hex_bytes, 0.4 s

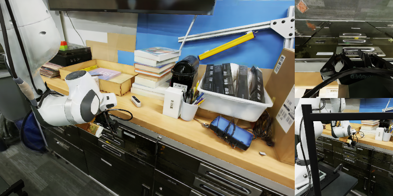R -164 486 571, 19 93 32, -87 0 50, 53. Camera 732, 2 47 88, 100 -5 0

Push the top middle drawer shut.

7F18048087F57ED7FE616
